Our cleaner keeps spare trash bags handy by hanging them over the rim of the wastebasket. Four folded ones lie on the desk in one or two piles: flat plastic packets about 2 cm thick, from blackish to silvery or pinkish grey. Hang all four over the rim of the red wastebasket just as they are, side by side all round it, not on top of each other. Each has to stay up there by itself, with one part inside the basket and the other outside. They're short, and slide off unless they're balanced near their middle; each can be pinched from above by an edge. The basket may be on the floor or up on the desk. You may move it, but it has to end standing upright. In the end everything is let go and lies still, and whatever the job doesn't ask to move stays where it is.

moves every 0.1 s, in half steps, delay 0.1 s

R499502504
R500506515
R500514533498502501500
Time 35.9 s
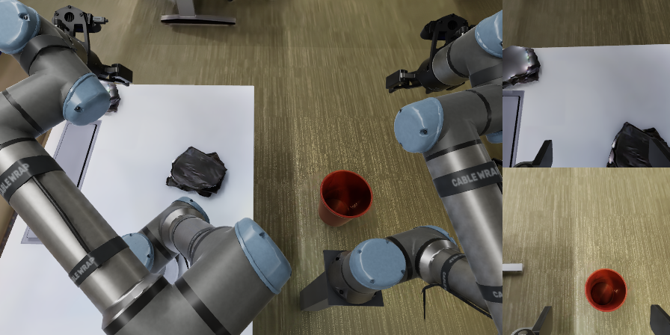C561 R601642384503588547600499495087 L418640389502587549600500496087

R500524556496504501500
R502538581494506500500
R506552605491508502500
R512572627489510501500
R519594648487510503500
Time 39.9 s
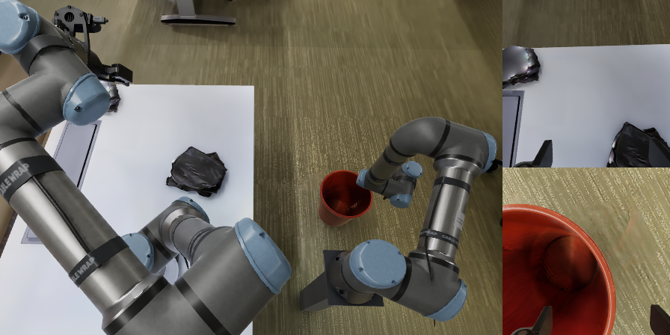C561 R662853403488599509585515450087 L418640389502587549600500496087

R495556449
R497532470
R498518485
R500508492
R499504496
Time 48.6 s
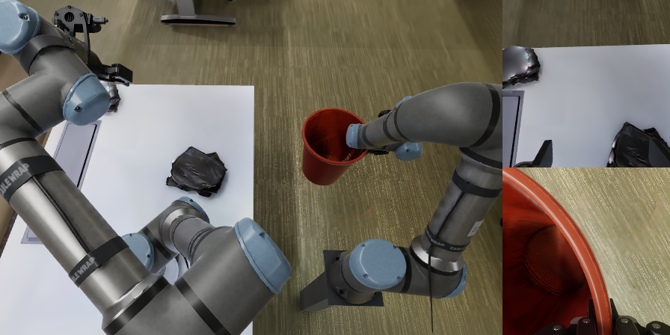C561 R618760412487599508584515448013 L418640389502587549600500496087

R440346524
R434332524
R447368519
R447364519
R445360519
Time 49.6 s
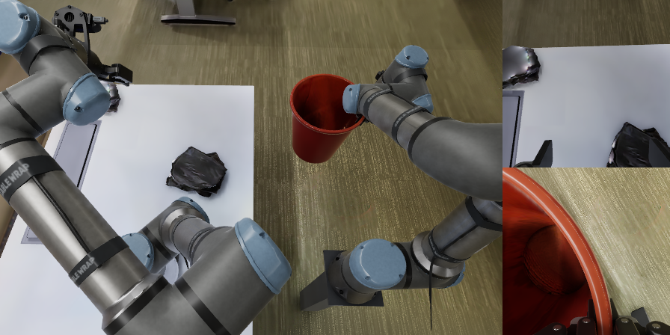C561 R601718418487599507584515448013 L418640389502587549600500496087

R439344521
R434332524
R448366517
R448364517
R445358519
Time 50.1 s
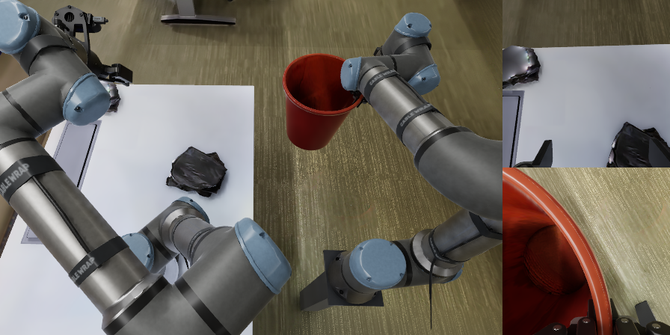C561 R593697421487599507584515448013 L418640389502587549600500496087

R439344521
R434332522
R448366517
R446364517
R462402511
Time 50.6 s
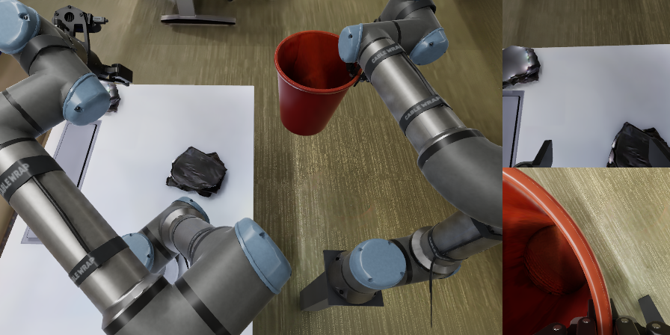C561 R584675424487599507584515448013 L418640389502587549600500496087

R473430507
R484456504
R493476502
R498488501
hold
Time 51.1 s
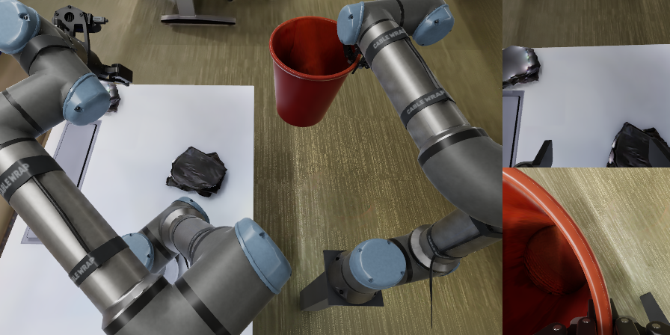C561 R580665425487599508584515448013 L418640389502587549600500496087

hold
R502506499
R502508499
R502508499
R502506501
hold
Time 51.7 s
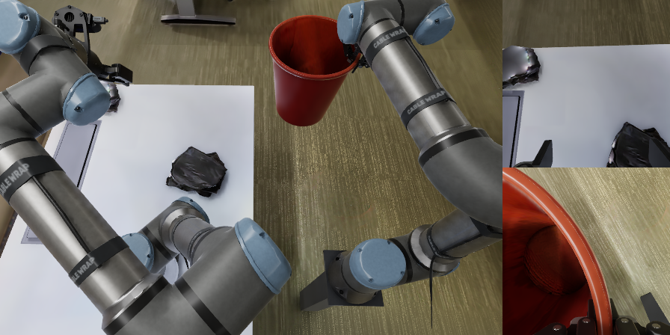C561 R580664425487599508584515448013 L418640389502587549600500496087

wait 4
R478500513
R416502546
R319506585
R202516618
R234514602
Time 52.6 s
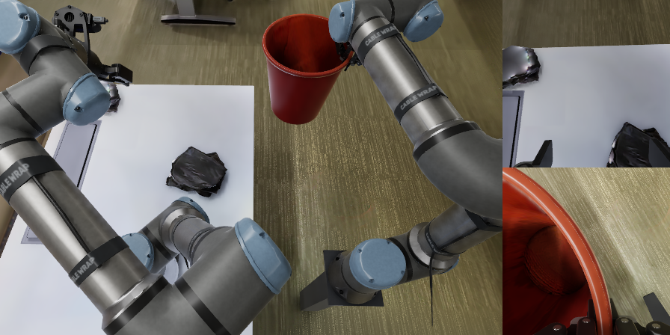C561 R571665430487599508584515448013 L418640389502587549600500496087

R293512572
R227524563
R288520544
R180536536
R253530520
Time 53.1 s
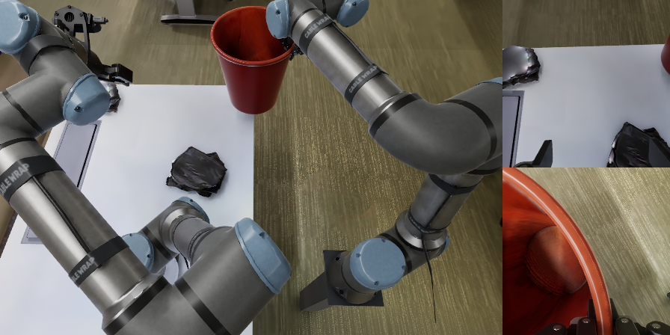C561 R531668443487599508584515448013 L418640389502587549600500496087

R176546498
R257536488
R207548465
R287536467
R273540451
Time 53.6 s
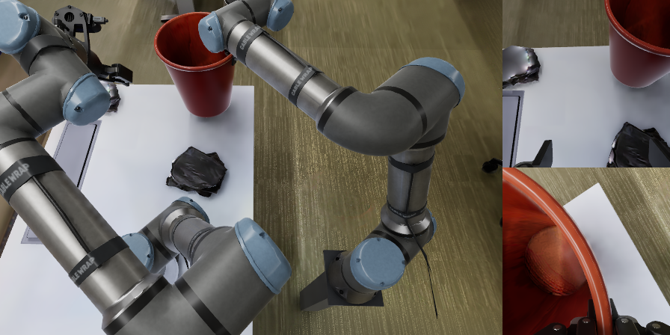C561 R485675443487599508584515448013 L418640389502587549600500496087

R314534451
R369524464
R426514476
R471506490
hold
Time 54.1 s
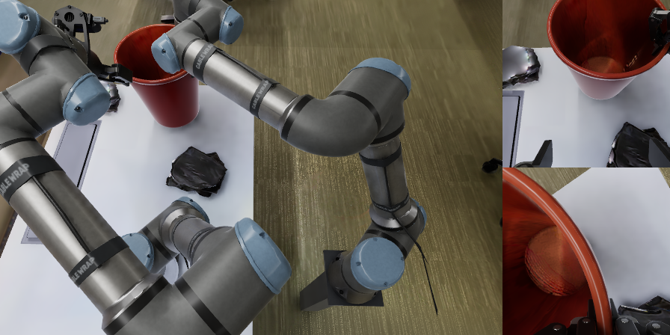C561 R456680436487599508584515448013 L418640389502587549600500496087

R515496506
R523494508
R525494509
R523494508
R517494505
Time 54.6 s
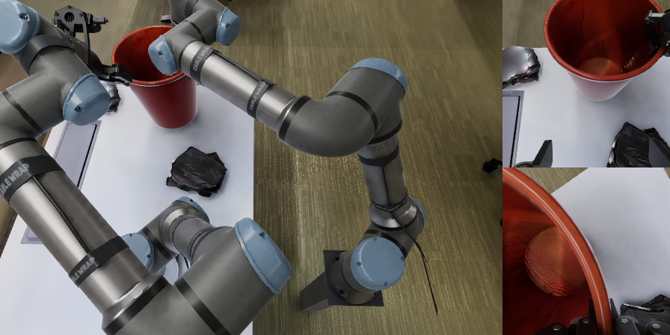C561 R455681436487599508584515448013 L418640389502587549600500496087

R508496502
hold
hold
R495500497
R495502497
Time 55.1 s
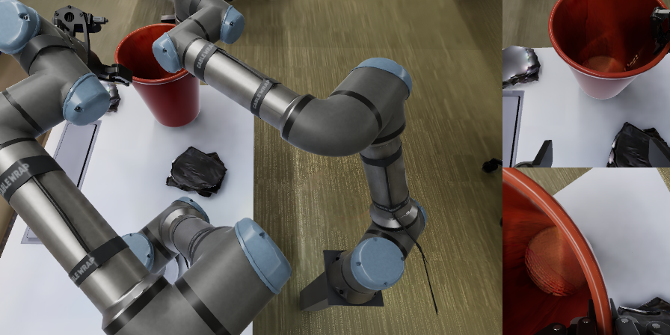C561 R458680437487599508584515448013 L418640389502587549600500496087

R495502497
R494502498
R496502499
hold
hold
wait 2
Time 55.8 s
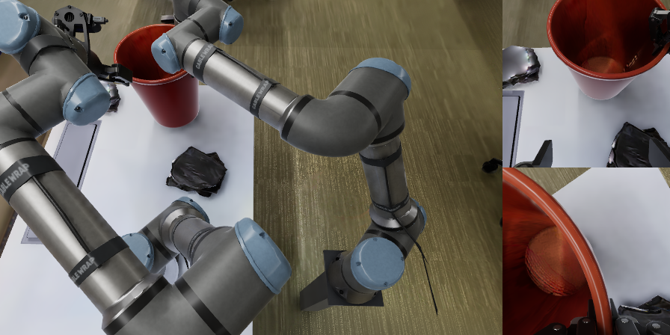C561 R457680436487599508584515448013 L418640389502587549600500496087

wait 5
R502502501
R502504501
R500506500
R500508500
R500508500
R500508500
R500508500
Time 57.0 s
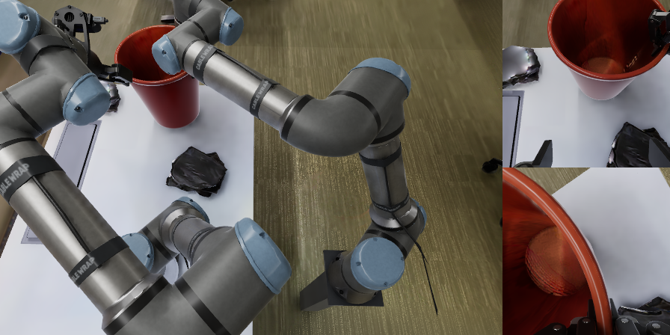C561 R457681436487599508584515448013 L418640389502587549600500496087

R500508500
R500508500
R500508500
R500508500
R500508500
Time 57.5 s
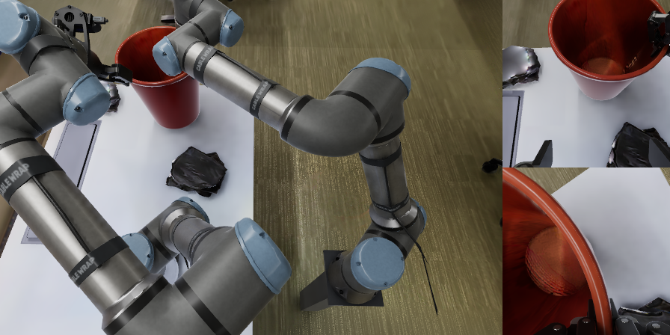C561 R457682436487599508584515448013 L418640389502587549600500496087

R500508500
R500508500
R500508500
R500508500
R500510500
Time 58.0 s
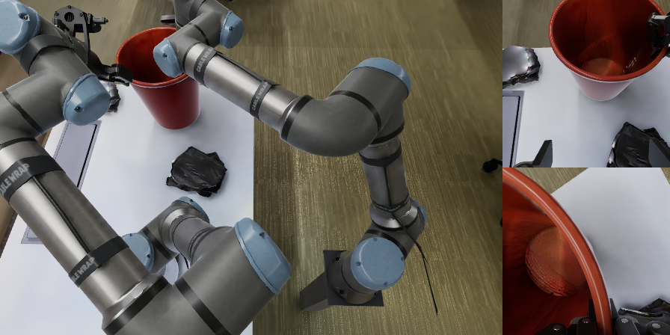C561 R457683436487599508584515448013 L418640389502587549600500496087

R500510500
R498510499
R498510499
R498510499
R500510500
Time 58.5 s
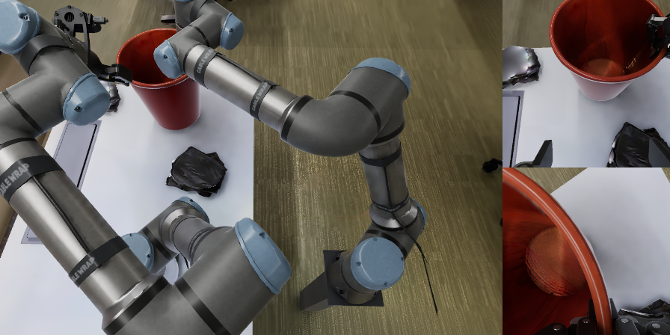C561 R457684436487599508584515448013 L418640389502587549600500496087

R500510500
R500510500
R500510500
R500500500
hold
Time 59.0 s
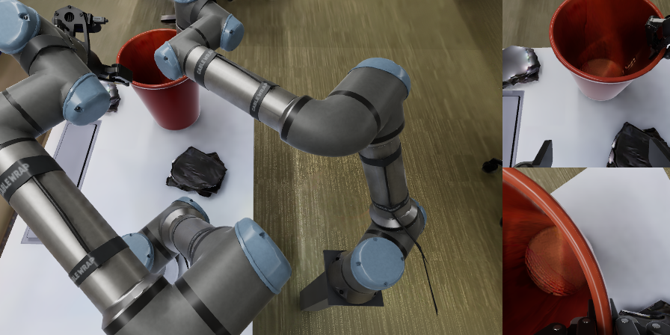C561 R457685437487599508584516448013 L418640389502587549600500496087

hold
hold
R500500500500500500531
R500500500500500500531
R500502500500500500531
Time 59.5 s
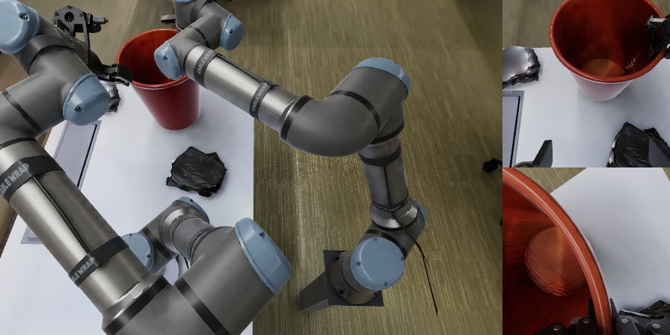C561 R457685437487599508584515448013 L418640389502587549600500496087

R500502500500500500531
R500502500500500500522
R500502500500500500507
hold
hold
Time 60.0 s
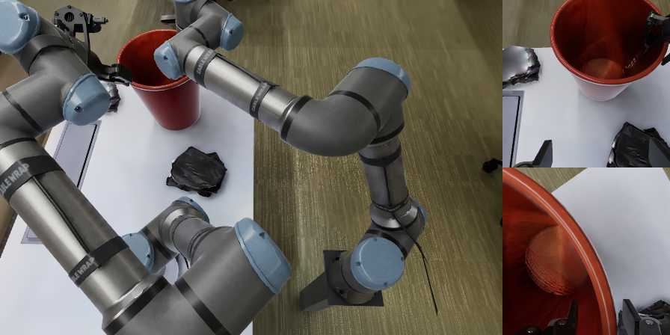C561 R457685437487599508584515448044 L418640389502587549600500496087

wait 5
R502474499
R505450495
R512410493
R515378489
R520358489
R520350487
R517382490
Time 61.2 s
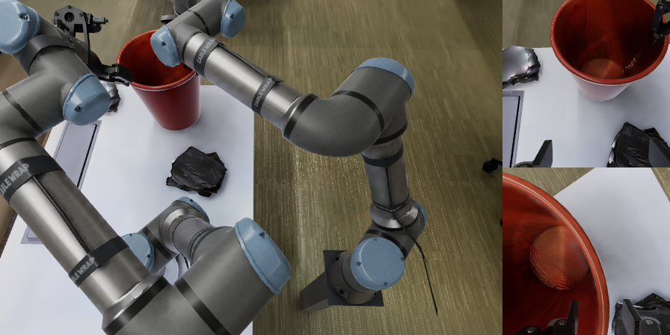C561 R459673436487599508584515448044 L418640389502587549600500496087

R512418493
R507450496
R505472497
R502482499
R501488498
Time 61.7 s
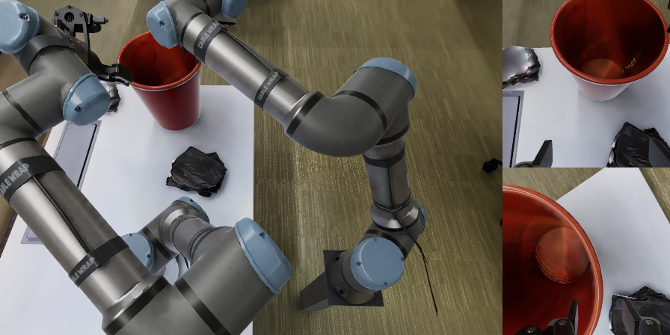C561 R460661435487599508584515448044 L418640389502587549600500496087

R501492498
R501494498
hold
hold
hold
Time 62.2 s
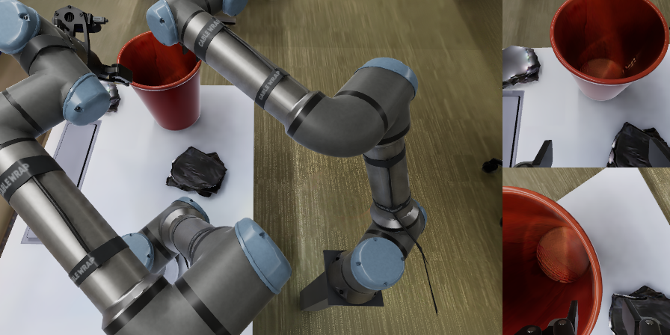C561 R461660435487599508584515448044 L418640389502587549600500496087

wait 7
R510496503
R544480507504496501500
R594456510508492500500
R660426513515486500500
R725402509521480499500
R693418505517484498500
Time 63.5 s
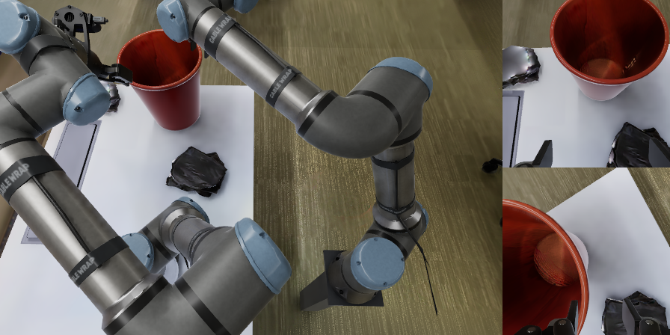C561 R470656435487599510586517451044 L418640389502587549600500496087

R738410492521480497500
R778408472524478494500
R731426471520482493500
R774426448525478490500
R704448456519484492500
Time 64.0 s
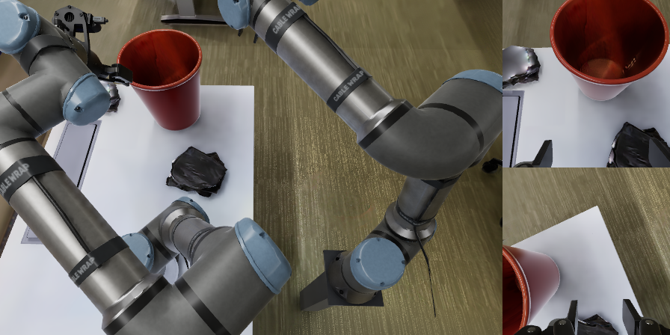C561 R506642434487597520591520463044 L418640389502587549600500496087

R748450430523480490500
R783456398527478484500
R734468412522482487500
R762480383523478481500
R689490409516484486500
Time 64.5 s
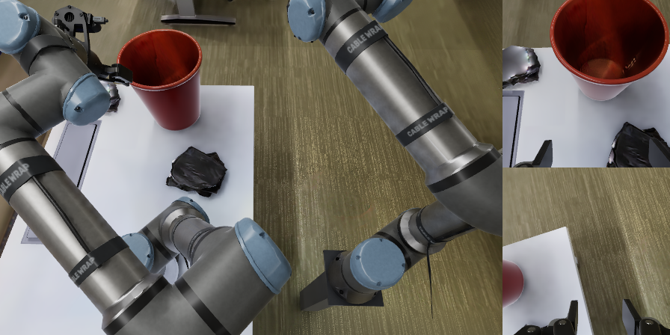C561 R543635423490595530595518475044 L418640389502587549600500496087

R712502384520482480500
R724514362520480478500
R681516384517484482500
R685528369518484478500
R674538366516484477500
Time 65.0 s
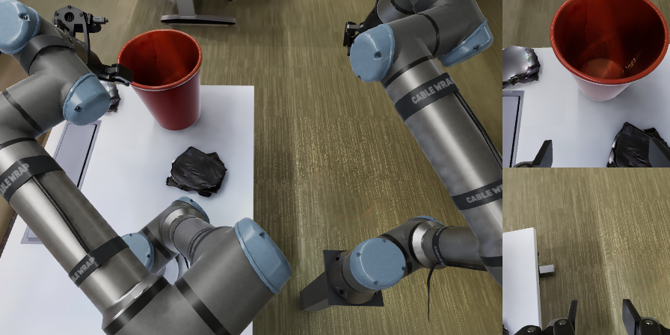C561 R575635406495592539598511486044 L418640389502587549600500496087

R664546365516486477500
R642546376514486479500
R608540404511490482500
R571528436507494487500
R541516463504496493500
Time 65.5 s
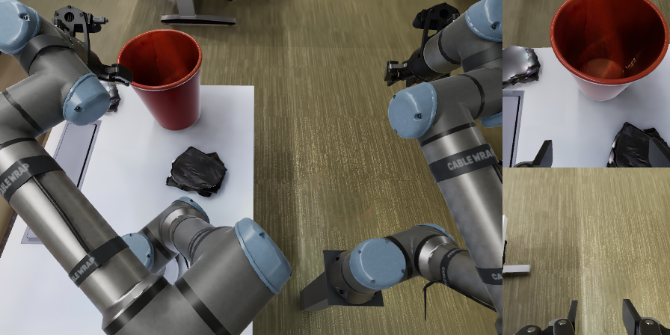C561 R597641387502589546600501494044 L418640389502587549600500496087

R522508481
R511504490
R505502495
hold
hold
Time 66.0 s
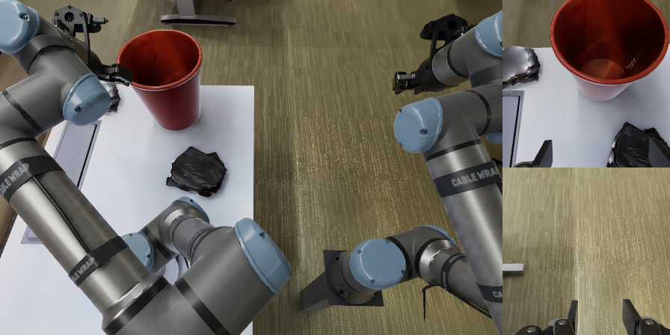C561 R601642384503588547600499495044 L418640389502587549600500496087

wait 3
L495500505
L479500517498498499500
L453502537496498499500
L422506562494496500500
L390514589490494499500
L357526613487492501500
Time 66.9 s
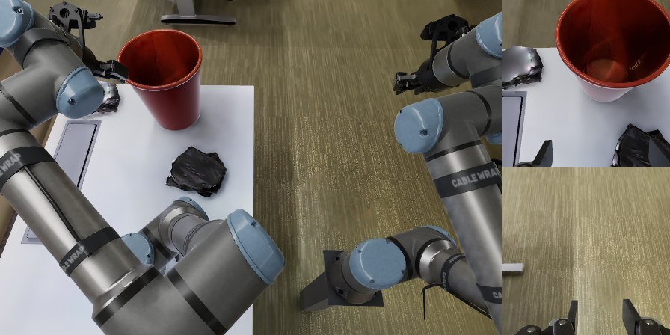C561 R601642384503588547600499495044 L413641393502588548600500497087

L329546639484490500500
L305570660483488502500
L344562629485492500500
L331586640485490500500
L320614649483490502500
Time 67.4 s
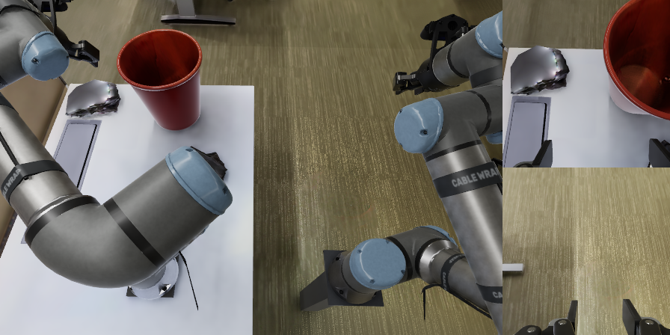C561 R601642384503588547600499495044 L389647412499591541600500502087

L357596622487492501500
L338630636485490502500
L328662643483490502500
L362636615487492501500
L352670624485492502500
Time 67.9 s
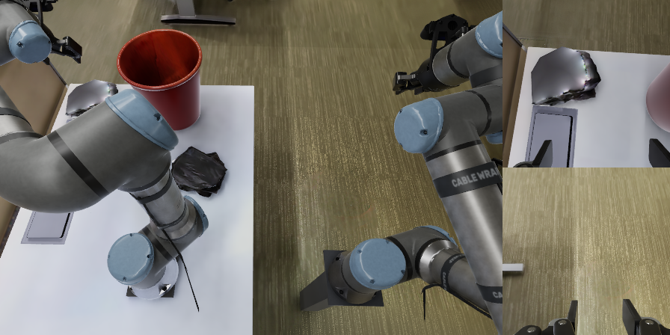C561 R601642384503588547600499495044 L364664432497594534600501506087

L349700626485492502500
L381666599487494501500
L379694601485492502500
L382712595485492502500
L410672574489494501500
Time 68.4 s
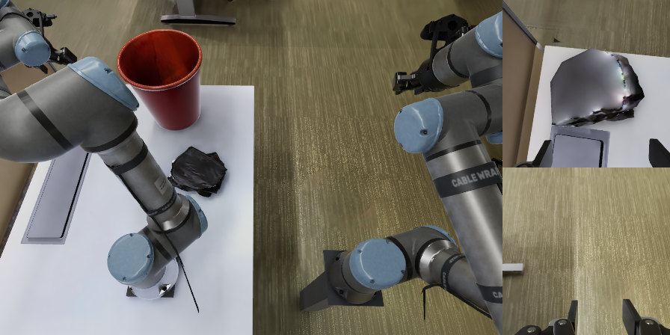C561 R601642384503588547600499495044 L344691449495596526599502510087

L411686572489494501500
L419688564489494501500
L427688557489494501500
L438672548489494501500
L454636535491496502500
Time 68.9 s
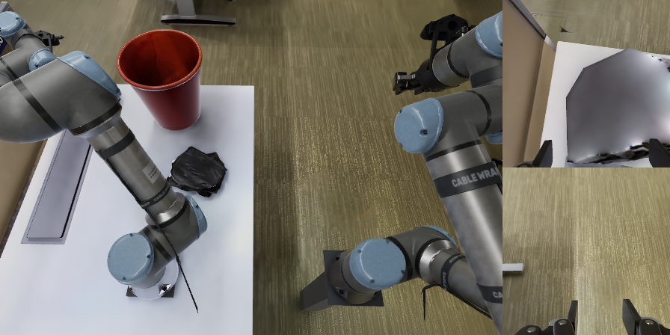C561 R601642384503588547600499495044 L330719460494598520599504513087

L471592523495496503500
L484554514
L492528508
L497514503
L499506502
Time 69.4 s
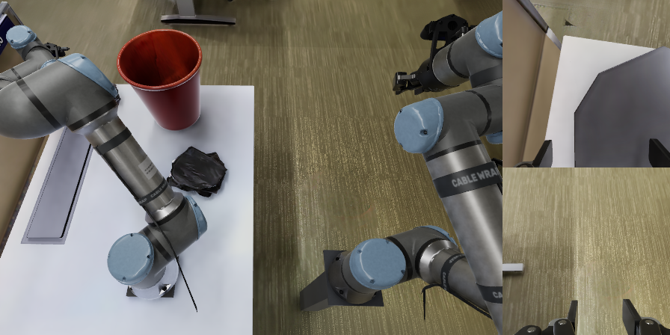C561 R601642384503588547600499495044 L326732463492598518599505515087

hold
hold
hold
hold
hold
L498500499501502498460
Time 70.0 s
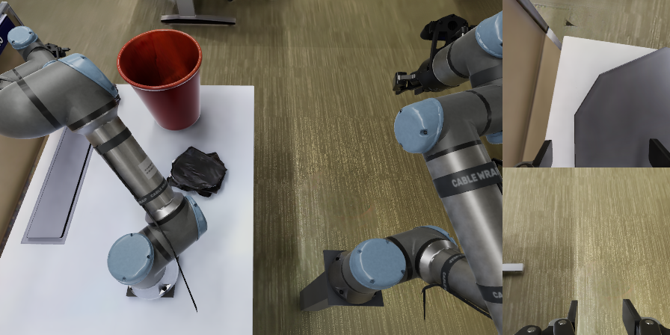C561 R601642384503588547600499495044 L325733464492598518599505515087

L496502499501502498460
L496504499499502498460
L492504498
L492506498500500500463
L492504498500500500479
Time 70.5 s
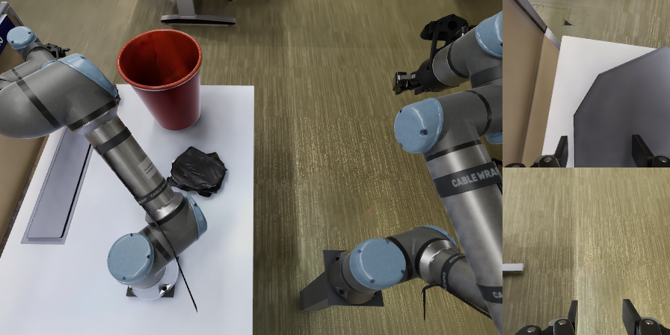C561 R601642384503588547600499495044 L325733464493598517599505515055

L492506498500500500493
L490506497500500500494
L490506497
L490506499
L490504499
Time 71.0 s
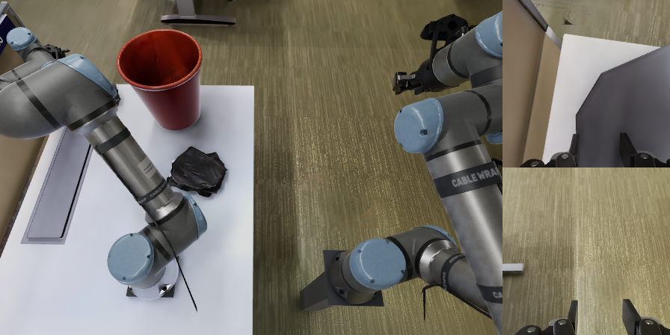C561 R601642384503588547600499495044 L325734463493598517599505515041

L492504500
L492504500
L492504500
L492504500
L492504498
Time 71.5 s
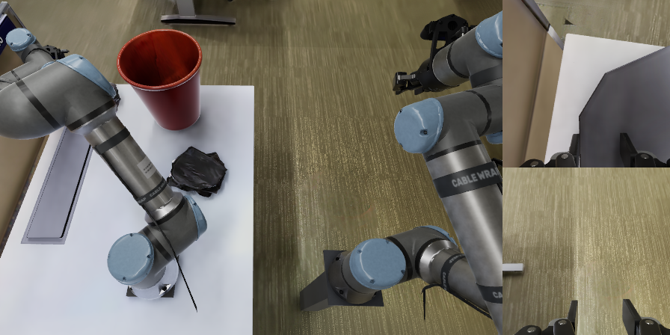C561 R601642384503588547600499495044 L324735463493598517599505515041

L492506498
L492504498
L492504498
L492504500500502500500
L492504500
